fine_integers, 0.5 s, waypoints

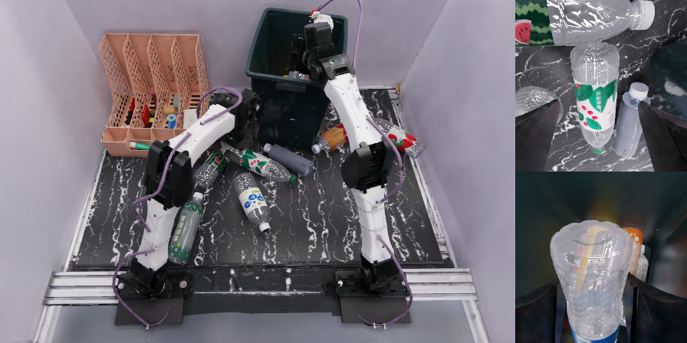R 608 -120 281, 87 11 -47, 3 -98 -19, 52. L 412 63 102, 30 13 -95, 86 -47 20, 88. Camera -178 13 947, 51 0 -86, 0 -100 0
60810,-11999,28146,-25545,1079,-15080,5250,41155,6349,10204,26130,15883,5028,8846

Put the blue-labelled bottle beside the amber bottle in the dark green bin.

61194,-12853,27942,-25667,1395,-15226,8856,41308,6185,10333,26126,15865,4993,8860
